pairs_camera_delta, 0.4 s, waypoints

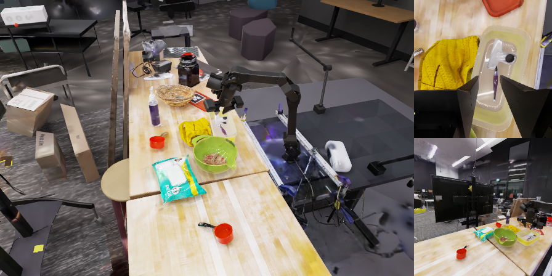R 63 -121 1269, -22 53 82, 92 -17 35, 35. Camera 831, 0 -77 -64

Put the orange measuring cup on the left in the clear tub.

position x=+4 y=+70 z=-97 rotation rx=-1.9 ry=-22.9 rz=-16.8 grip=-1
